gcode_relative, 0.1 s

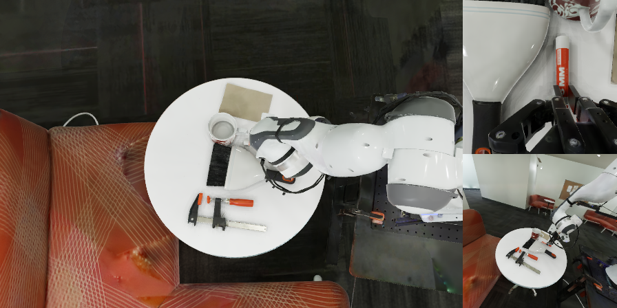R 508 -90 23, 35 0 -94, 0 -100 1, 16. Camera 578 179 1422, 3 -16 -99, -99 -15 -1

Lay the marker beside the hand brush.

G91 G1 X0.3 Y0.0 Z0.1 A0.0 B0.0 C0.0 S0.1
